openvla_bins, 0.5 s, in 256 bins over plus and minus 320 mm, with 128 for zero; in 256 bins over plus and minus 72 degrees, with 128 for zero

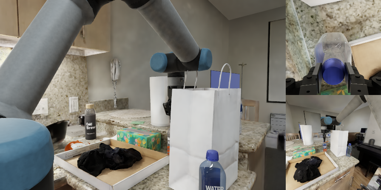R 148 115 826, 0 100 6, -83 3 -56, 29. Camera 361, -1 -100 -7

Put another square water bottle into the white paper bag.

127 75 125 128 127 128 56
